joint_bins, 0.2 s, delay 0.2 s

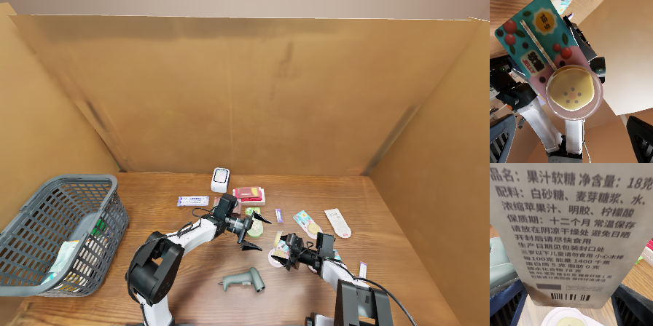R joints -13 81 25 -3 -68 -63, 268 -151 120, 41 86 -31, 91 -40 8, 76. L joints -28 106 65 0 74 -103, 283 -88 200, -28 -94 -19, 75 -33 58, 99. Camera -45 -14 913, 71 0 -71, 1 -100 1

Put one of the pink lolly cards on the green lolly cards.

128 128 128 128 128 128 183 124 131 128 138 126 117 254
